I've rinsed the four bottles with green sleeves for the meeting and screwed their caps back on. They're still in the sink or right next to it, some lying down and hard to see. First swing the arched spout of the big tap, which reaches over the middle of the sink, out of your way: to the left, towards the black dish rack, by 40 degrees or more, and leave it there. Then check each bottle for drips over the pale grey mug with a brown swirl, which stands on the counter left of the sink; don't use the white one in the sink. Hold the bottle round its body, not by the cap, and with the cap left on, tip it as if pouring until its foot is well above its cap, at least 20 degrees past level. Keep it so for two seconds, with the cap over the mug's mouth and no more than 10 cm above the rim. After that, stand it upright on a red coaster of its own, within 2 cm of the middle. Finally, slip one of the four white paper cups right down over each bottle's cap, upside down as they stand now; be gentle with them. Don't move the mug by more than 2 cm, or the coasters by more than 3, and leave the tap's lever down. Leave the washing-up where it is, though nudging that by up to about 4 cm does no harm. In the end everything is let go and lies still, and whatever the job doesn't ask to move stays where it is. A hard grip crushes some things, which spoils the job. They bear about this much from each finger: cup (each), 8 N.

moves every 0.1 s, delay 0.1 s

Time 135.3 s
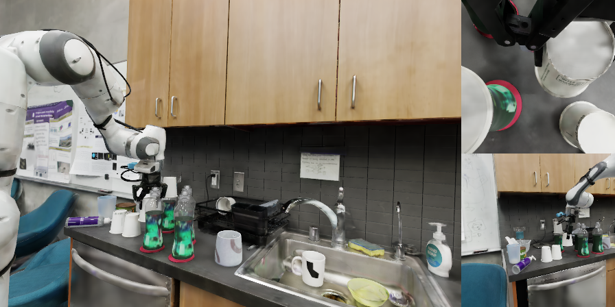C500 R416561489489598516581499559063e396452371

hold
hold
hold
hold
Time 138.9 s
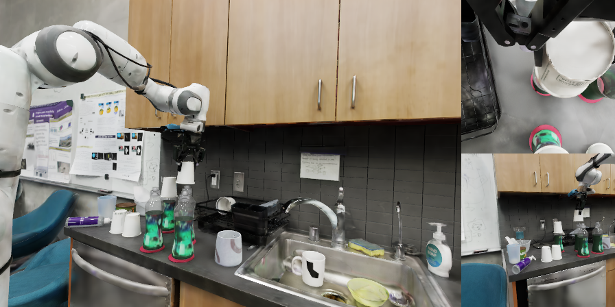C500 R455520483484598515576502564063e404453370

R508526505501501497500
R508526505501501497500
R507526505501501497500
R507526505501500497500
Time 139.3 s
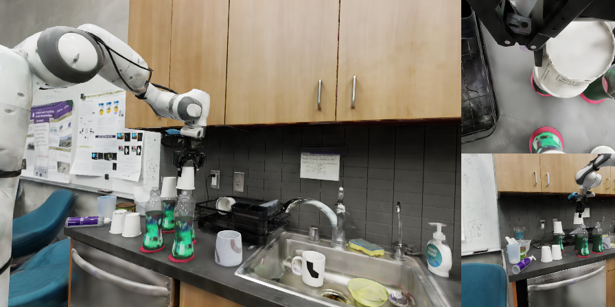C500 R456526483484598515577503564063e405453370

R507525505501500497500
R506520505501500497500
R506519505501500497500
R506517505501500497500
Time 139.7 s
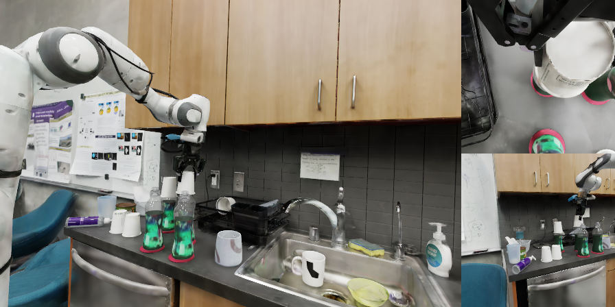C500 R456530483484598515576503564063e405453370

R505517504501501497500
R505516505501501497500
R505516504501501497500
R505516504501500497500
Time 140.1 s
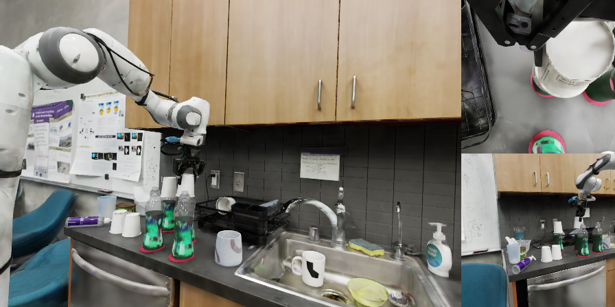C500 R456533483484598515577503564063e405453370

R505515504501500497500
R505513504501500497500
R505510505501500497500
R505508505501500497500
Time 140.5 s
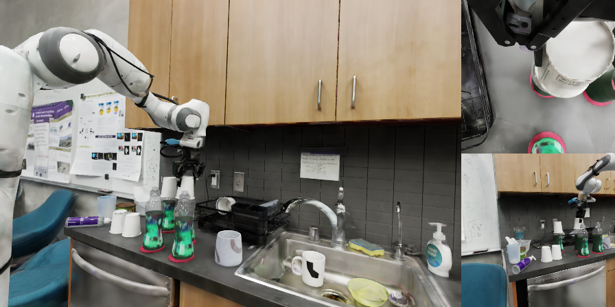C500 R456535482484598515576503564063e405453370

R506508505501501497500
R506507505501501497500
R505507504
R505506502
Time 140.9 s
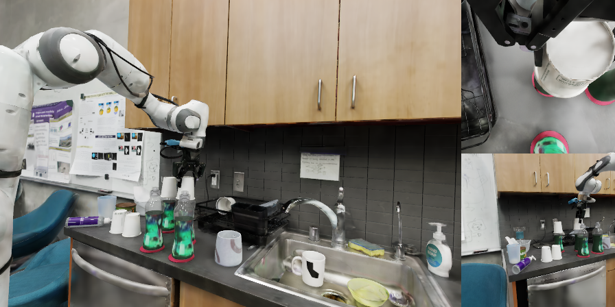C500 R456536483486598516577501564063e405453370

R503503501
R502501500
hold
hold
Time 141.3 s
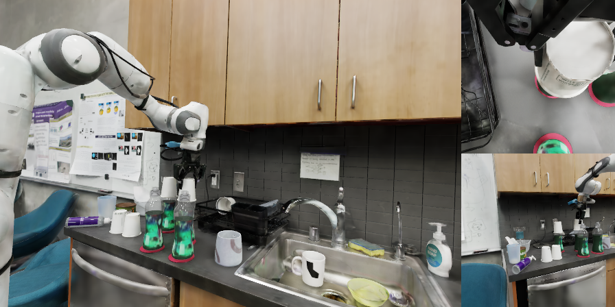C500 R457537483487598516576500565063e405453371

hold
hold
R500499500500500500520
R500499500500500500520
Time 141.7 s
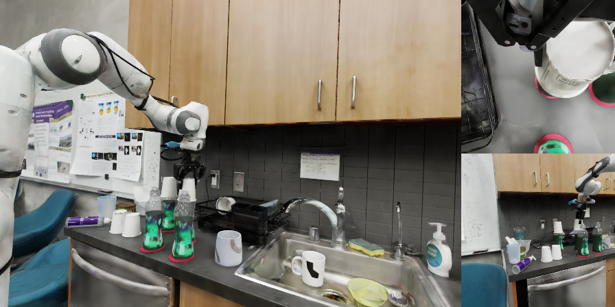C500 R457537483487598515577500564064e405453371

R500498500500500500517
R500498500500500500508
hold
R500498500
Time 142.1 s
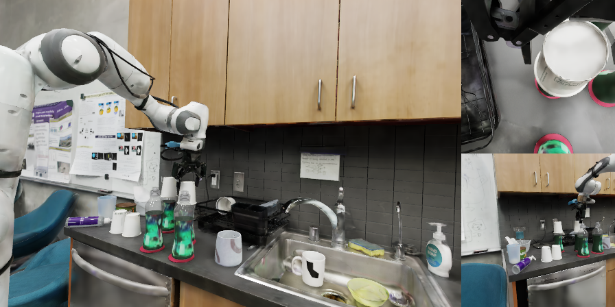C500 R457537483487598516577500564083e405453371

R500494499
R501491499
R502481496
R503471493
R503461490
